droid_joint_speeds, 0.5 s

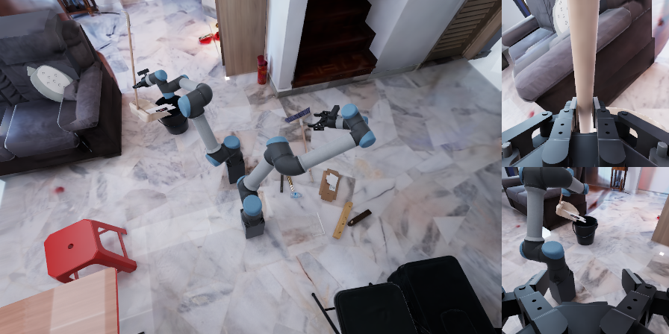R joints -182 -64 37 -8 -49 -155, 450 32 840, -60 67 -43, 74 67 0, 85. L joints -65 -63 85 -167 -58 4, -573 846 664, -78 40 -49, 59 72 -36, 17. Camera -175 -786 1945, 15 48 -86, 96 -29 0

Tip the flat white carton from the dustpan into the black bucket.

[0.00, 0.00, 0.00, 0.00, 0.00, 0.00, 0.00, -0.11, 0.02, 0.01, -0.03, 0.18, 0.07, 1.00]
